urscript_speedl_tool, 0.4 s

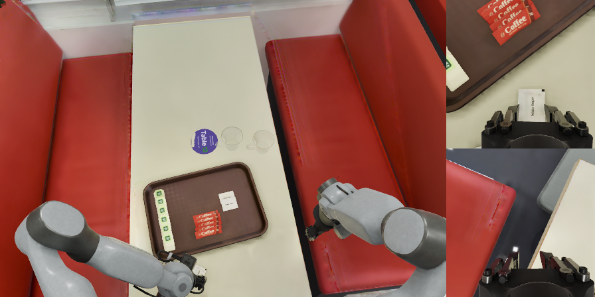R 287 1213 360, 0 100 0, -86 0 -52, 35. L -105 1294 252, 12 95 28, 92 0 -40, 43. Camera 1308, -1 87 50, 100 1 0

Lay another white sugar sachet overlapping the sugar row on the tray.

speedl(in_tool([0.000, 0.000, 0.000, 0.00, 0.00, 0.00]), a=5) # right
rq_move(153) # right
speedl(in_tool([0.007, 0.000, -0.030, -0.01, 0.00, 0.12]), a=5) # left
rq_move(255) # left
